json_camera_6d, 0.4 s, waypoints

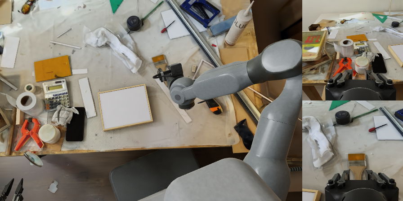R 56 -145 1224, -20 -37 91, 95 -30 9, 37. L -447 271 917, -1 -62 78, 100 -1 0, 30. Camera 1193, 0 -28 -96
{"right": {"position": [0.056, -0.145, 1.224], "rotation": [-0.233, -0.881, -0.412, 0.951, -0.295, 0.095], "gripper": 0.037}, "left": {"position": [-0.447, 0.271, 0.917], "rotation": [-0.005, -0.782, -0.623, 1.000, -0.009, 0.004], "gripper": 0.030}}

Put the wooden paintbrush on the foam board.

{"right": {"position": [0.059, -0.132, 1.271], "rotation": [-0.245, -0.877, -0.413, 0.948, -0.306, 0.088], "gripper": 0.038}, "left": {"position": [-0.447, 0.271, 0.917], "rotation": [-0.005, -0.783, -0.623, 1.000, -0.010, 0.004], "gripper": 0.030}}
